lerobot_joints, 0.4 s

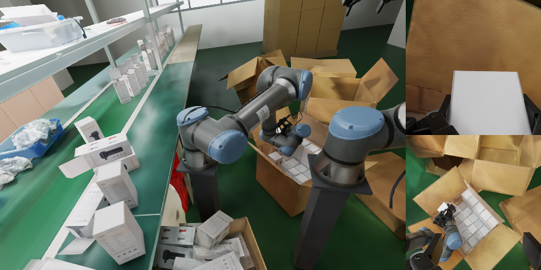R joints -72 -54 -111 -76 82 15, 376 -311 1176, 51 1 -86, 0 -100 -1, 88. L joints -125 -173 -86 22 134 -76, 589 -99 468, 71 35 -61, 64 -67 37, 75. Camera -566 5 1314, 76 29 -59, 26 -96 -13
{"right_j1.pos": -72.5, "right_j2.pos": -53.6, "right_j3.pos": -111.3, "right_j4.pos": -75.5, "right_j5.pos": 82.0, "right_j6.pos": 14.6, "right_grip.pos": 100, "left_j1.pos": -124.5, "left_j2.pos": -173.2, "left_j3.pos": -86.1, "left_j4.pos": 21.6, "left_j5.pos": 134.0, "left_j6.pos": -76.4, "left_grip.pos": 85}

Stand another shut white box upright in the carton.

{"right_j1.pos": -72.5, "right_j2.pos": -53.6, "right_j3.pos": -111.3, "right_j4.pos": -75.5, "right_j5.pos": 82.0, "right_j6.pos": 14.6, "right_grip.pos": 100, "left_j1.pos": -124.9, "left_j2.pos": -176.5, "left_j3.pos": -80.9, "left_j4.pos": 19.5, "left_j5.pos": 133.6, "left_j6.pos": -75.6, "left_grip.pos": 85}
